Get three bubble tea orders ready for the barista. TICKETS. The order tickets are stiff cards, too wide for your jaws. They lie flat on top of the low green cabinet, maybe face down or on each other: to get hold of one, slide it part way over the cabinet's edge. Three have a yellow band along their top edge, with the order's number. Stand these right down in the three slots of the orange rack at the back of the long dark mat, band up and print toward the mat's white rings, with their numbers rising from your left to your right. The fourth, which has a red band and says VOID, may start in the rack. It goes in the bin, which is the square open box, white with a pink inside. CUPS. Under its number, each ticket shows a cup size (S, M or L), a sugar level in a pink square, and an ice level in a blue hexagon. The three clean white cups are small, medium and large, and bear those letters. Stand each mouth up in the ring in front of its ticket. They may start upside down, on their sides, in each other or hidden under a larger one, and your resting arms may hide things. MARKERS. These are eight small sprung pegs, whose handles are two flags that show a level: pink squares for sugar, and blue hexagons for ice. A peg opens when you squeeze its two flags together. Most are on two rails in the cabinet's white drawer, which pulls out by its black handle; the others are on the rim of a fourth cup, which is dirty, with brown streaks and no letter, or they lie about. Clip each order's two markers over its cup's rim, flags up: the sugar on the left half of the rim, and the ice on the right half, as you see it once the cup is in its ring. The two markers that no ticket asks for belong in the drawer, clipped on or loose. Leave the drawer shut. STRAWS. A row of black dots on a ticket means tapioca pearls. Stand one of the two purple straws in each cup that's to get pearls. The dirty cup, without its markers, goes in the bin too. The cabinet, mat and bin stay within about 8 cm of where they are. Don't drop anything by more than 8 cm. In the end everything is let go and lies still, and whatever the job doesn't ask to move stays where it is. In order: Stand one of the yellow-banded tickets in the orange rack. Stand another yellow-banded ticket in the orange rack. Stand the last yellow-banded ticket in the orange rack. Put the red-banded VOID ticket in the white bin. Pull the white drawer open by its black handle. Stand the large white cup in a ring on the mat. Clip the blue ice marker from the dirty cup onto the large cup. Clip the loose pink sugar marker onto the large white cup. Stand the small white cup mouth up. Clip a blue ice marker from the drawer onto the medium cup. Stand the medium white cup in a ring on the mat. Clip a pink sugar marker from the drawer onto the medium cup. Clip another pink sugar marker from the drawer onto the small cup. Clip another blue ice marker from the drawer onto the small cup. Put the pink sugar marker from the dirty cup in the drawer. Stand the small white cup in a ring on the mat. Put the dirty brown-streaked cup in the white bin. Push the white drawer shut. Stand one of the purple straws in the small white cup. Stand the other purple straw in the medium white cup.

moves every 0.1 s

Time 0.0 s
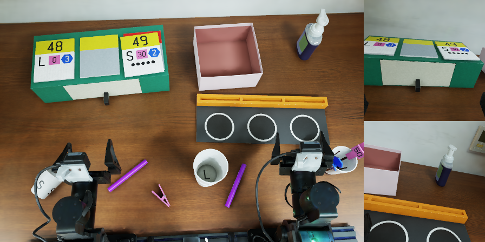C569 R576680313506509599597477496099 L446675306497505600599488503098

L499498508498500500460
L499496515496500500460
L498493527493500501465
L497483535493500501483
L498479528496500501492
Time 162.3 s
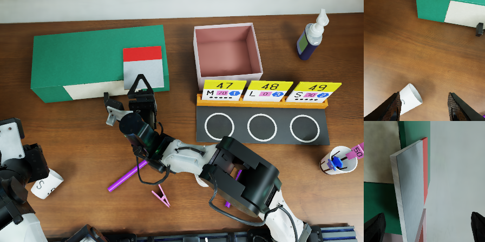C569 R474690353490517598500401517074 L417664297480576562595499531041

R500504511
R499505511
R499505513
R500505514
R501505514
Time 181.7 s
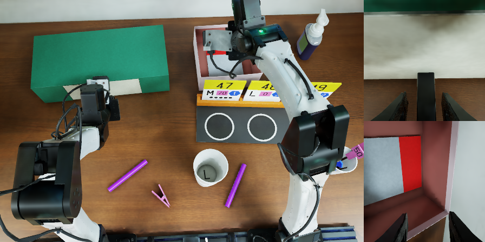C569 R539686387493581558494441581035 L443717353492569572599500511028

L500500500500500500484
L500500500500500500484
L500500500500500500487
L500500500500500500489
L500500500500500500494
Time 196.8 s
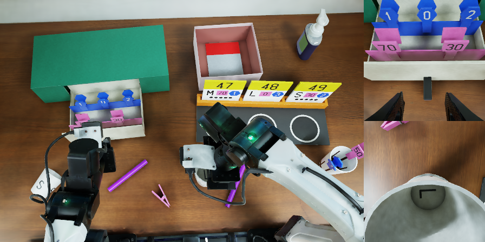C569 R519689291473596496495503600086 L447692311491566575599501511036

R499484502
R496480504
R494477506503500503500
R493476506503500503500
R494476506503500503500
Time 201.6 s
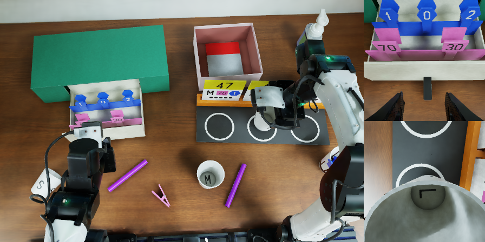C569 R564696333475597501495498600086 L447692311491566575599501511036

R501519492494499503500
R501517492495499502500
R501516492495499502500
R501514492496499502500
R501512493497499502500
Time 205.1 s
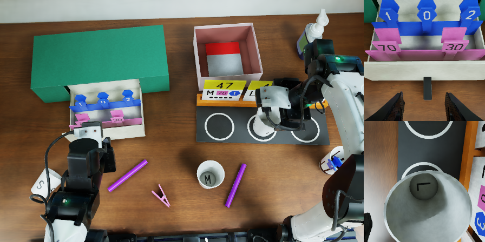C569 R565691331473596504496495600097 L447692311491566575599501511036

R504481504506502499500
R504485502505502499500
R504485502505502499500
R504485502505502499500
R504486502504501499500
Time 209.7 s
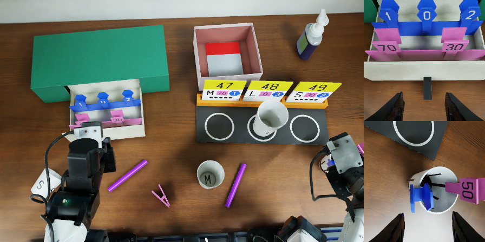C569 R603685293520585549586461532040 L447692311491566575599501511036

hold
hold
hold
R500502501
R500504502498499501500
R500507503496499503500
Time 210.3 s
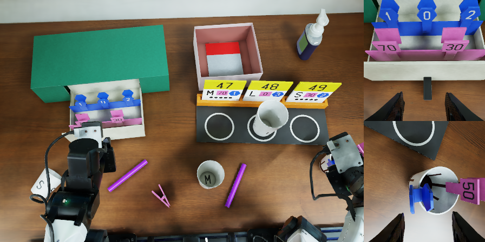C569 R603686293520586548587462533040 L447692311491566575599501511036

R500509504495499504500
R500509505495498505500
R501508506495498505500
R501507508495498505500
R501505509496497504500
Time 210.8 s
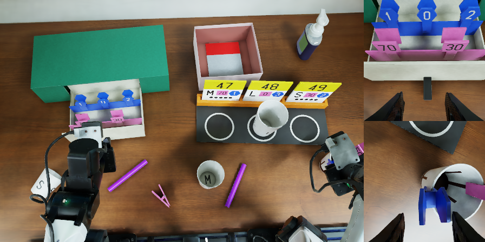C569 R603694293510592537590475537040 L447692311491566575599501511036

R501501510497497503500
R502497510498497502500
R502495511499497502500
R503495511499497501500
R502495511499497502500
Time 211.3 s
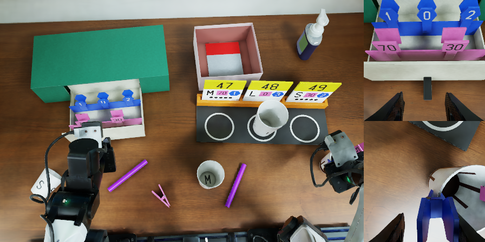C569 R603699293504595530591484539040 L447692311491566575599501511036

R501493511
R501491510
R501489509503498499500
R501489509503498499500
R501489509503498499500
R501489509503498499500
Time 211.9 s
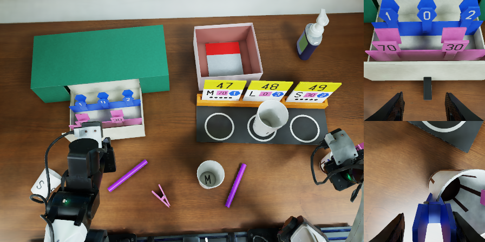C569 R603699295503596529591485539040 L447692311491566575599501511036

R501491507502498499500
R500495504
R499498501
hold
R500499500500500500494
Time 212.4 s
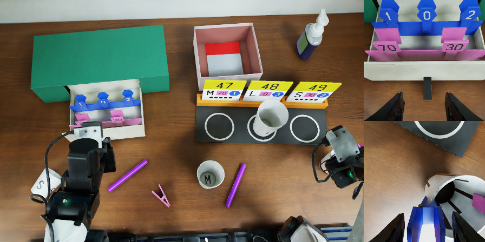C569 R603697296503595531590484540039 L447692311491566575599501511036

R500499500500500500494
R500500500500500500488
R500500500500500500488
R500500500500500500488
R500500500500500500488
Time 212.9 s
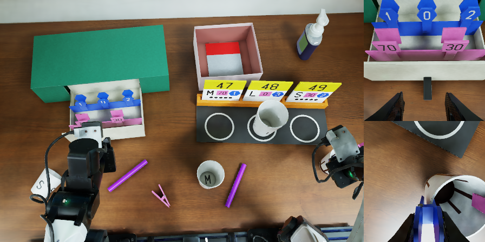C569 R603697296503595531590484540020 L447692311491566575599501511036

R500500500500500500488
R500500500500500500490
R500500500500500500494
R500500500500500500494
R500497499501500499494
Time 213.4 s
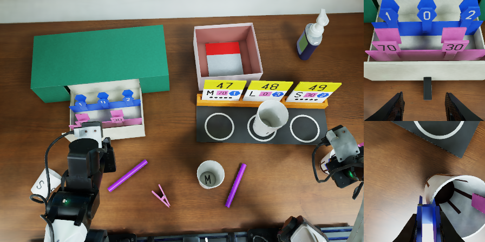C569 R603697296503595531590484540017 L447692311491566575599501511036

R499494499503500497504
R498490498505500495500
R498486497507500494500
R498487495507500494500
R497490494506500495500
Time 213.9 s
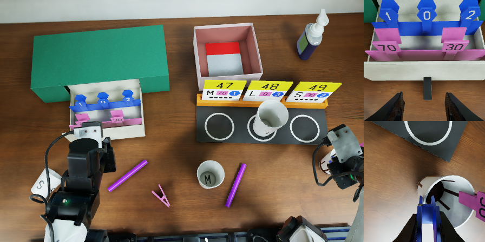C569 R603691297509592539588474539017 L447692311491566575599501511036

R496493494505500495500
R495494493505500495500
R496500493502500497500
R496506493
R497511494
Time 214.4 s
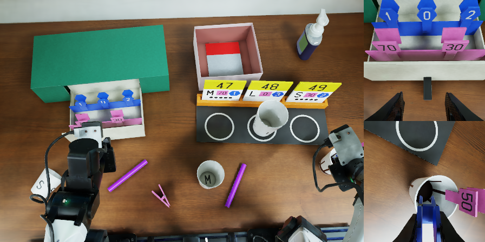C569 R603686297515588546587466537017 L447692311491566575599501511036

R497512494497500501500
R497512494497501501500
R497512494497501501500
R498508495
R500504496
R501501498
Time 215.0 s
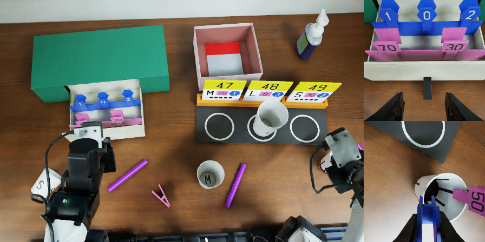C569 R602688295514589544587468538017 L447692311491566575599501511036

hold
hold
hold
hold
R492492511500502504500
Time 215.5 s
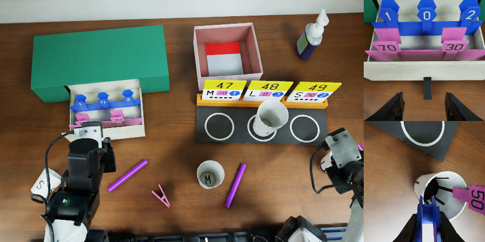C569 R602689295514589543587468538017 L447692311491566575599501511036

R483484523500504508500
R480477532500507511500
R483470538502511510500
R484471538502513511500
R490478527502512508500
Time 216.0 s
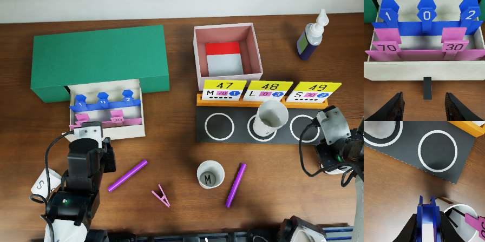C569 R592684306503592539592482535017 L447692311491566575599501511036

R489480528502512508500
R485481532502511509500
R480480540502511511500
R487484529502509509500
R487487528501509509500
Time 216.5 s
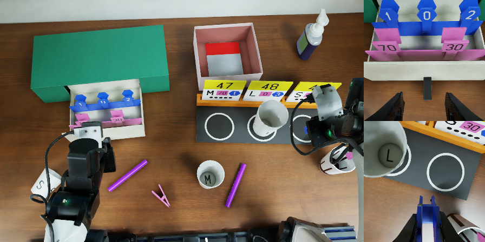C569 R586680317498593538596492525017 L447692311491566575599501511036

R485488528501508510500
R482489531502507510500
R484490528502507510500
R488489523502505508500
R491491521502504506500
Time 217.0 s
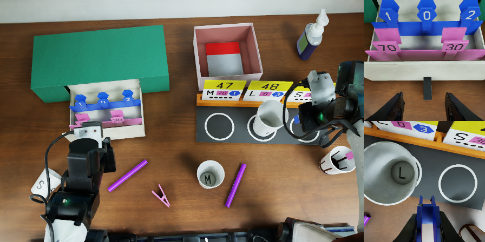C569 R580680324492593536598501518017 L447692311491566575599501511036

R492494519502503505500
R493496517501502505500
R494495518502502505500
R494494518502502504500
R494494518503501504500
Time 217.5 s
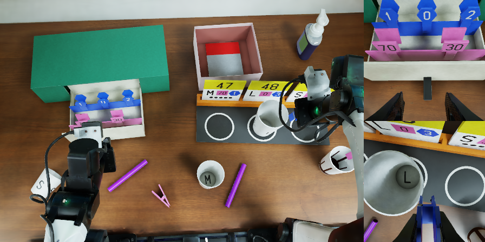C569 R578682327490594533599506514017 L447692311491566575599501511036

R494494518503501504500
R496493516503500503500
R497491514503500503500
R498490513504500502500
R498490512504499502500
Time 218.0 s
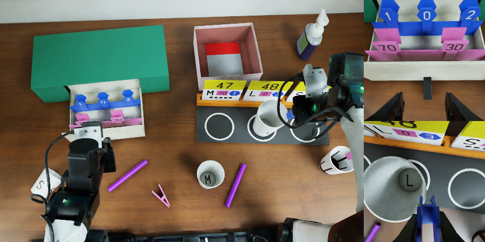C569 R577683328489594532599508513017 L447692311491566575599501511036

R498491512504499502500
R498491512504499501500
R499493509503499501500
R499496505
R499498503
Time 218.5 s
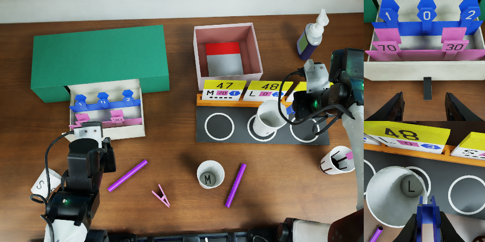C569 R577681331487593535599509513017 L447692311491566575599501511036

hold
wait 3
R500501502
R499502504499500500500
R499503503
R499504501
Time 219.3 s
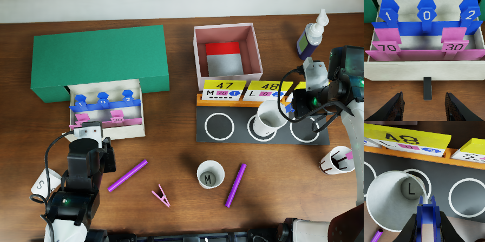C569 R577681332487593535599509514017 L447692311491566575599501511036

R500503500499500500500
R500504499
R500506499497500500500
R500507499497500500500
R500507499497500500500
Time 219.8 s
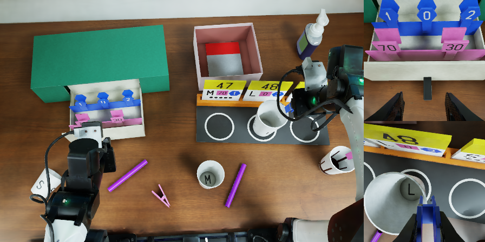C569 R577683333487593533599509514017 L447692311491566575599501511036

R499507498497500500500
R499508498497500500500
R499510499496500501500
R499511499496500501500
R499511499496500501500
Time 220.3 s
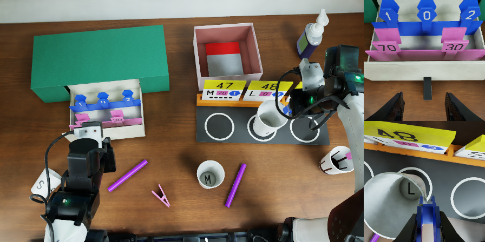C569 R577686333486594530599511513017 L447692311491566575599501511036

R499507498497500501500
R499508498497500501500
R499509499497500501500
R499508499497500501500
R499505498
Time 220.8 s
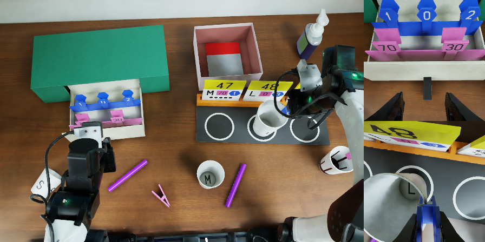C569 R576689333485595527598512513017 L447692311491566575599501511036

R499502498
R499501498
R500501498
R500501498
R500501498
R500501498
R500501498
R500501498
R500501498
R500501498
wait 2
R500501499499500500521
R500501499499500500521
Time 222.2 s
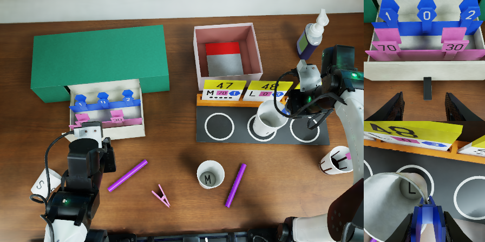C569 R576689333484595526598512513031 L447692311491566575599501511036

R500501499500500500513
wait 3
R500495499502500499500
R501490498504500499500
R502482497506501499500
R503474495509501498500
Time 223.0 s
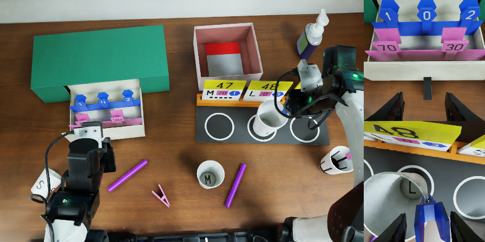C569 R576687333485595528598512514037 L447692311491566575599501511036

R502464495509501498500
R502458495508501498500
R503467499506501499500
R503475505507500498500
R503484503505500499500
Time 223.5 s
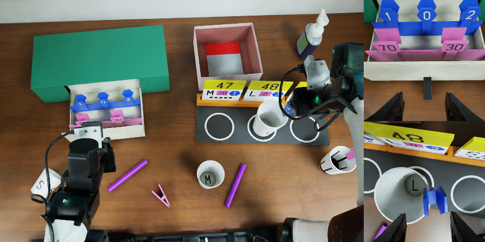C569 R576679331485593533598511514037 L447692311491566575599501511036

R503487502504501499500
R503487502504501499500
R503487502504501499500
R503489501504501499500
R502492501
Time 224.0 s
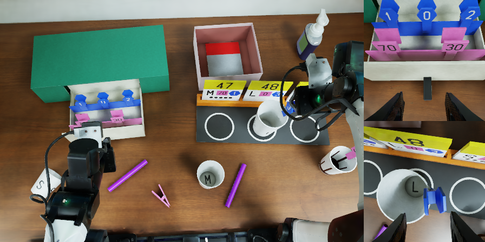C569 R576676331486592535598510514037 L447692311491566575599501511036

R502496500
R502499501
hold
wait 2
R488497493498498499510 L491492496499498499500
R475494486496496498510 L482484491498497499500
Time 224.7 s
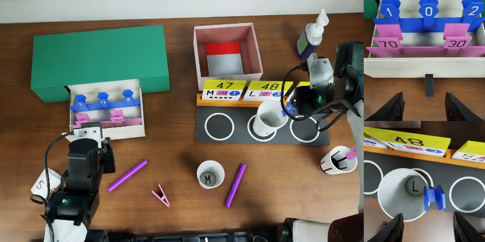C569 R575675330486593534599510514044 L446694309489569572599501513036

R477494488497496498505 L485482494
R473493488498495498500 L485470498503499499500
R469494485496495498500 L483469495501499499500
R463494481495494497500 L478467493500497499500
R462494482496495497500 L478465494501498499500
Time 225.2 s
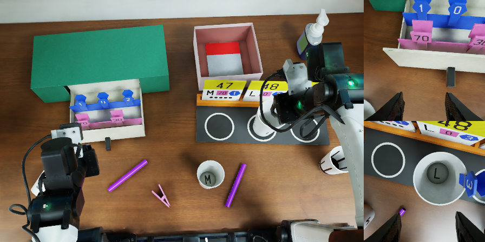C569 R562672323485595527597509523046 L436686305485572568598501522036

R463495481496496497500 L478465493501499499500
R464497481495496497500 L479467493500500499500
R464499481495496497500 L480467493500500500500
R463502481495496496500 L480467493500500500500
R463505481494496496500 L479469492500500500500
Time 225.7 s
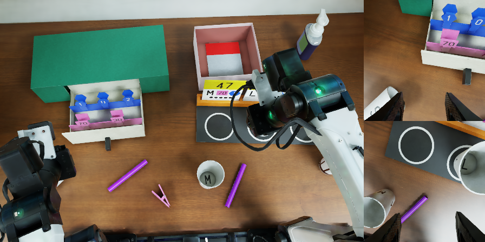C569 R546670314486597520594507532046 L425675300480574564596501529036

R464509482494496496500 L478469492500500500500
R464514483493497496500 L478468492500500500500
R464517482492497495500 L479469493500500500500
R464519482492496495500 L488477498
R464521482493496495500 L496485501502504500500
